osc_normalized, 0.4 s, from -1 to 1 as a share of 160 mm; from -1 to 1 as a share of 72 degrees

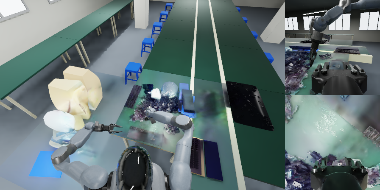R 618 -78 43, 28 6 -96, -37 93 -5, 55. L 440 190 184, 1 -99 -17, -100 -1 -1, 43. Camera -45 -37 1284, 64 2 -77, 1 -100 -2

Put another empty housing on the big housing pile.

[-0.745, -0.072, -0.018, -0.103, 0.117, 0.411, -0.06, 0.000, 0.000, 0.000, 0.000, 0.000, 0.000, 0.18]
